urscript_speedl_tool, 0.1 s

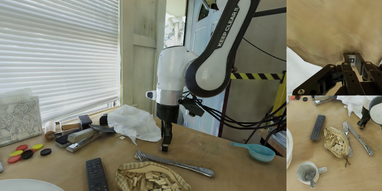R 86 297 454, -1 100 0, -9 0 -100, 17. Camera 313, 1 23 97, 100 -2 0

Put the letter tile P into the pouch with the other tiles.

speedl(in_tool([-0.020, 0.055, -0.174, 0.01, 0.01, -0.11]), a=5)
rq_move(254)
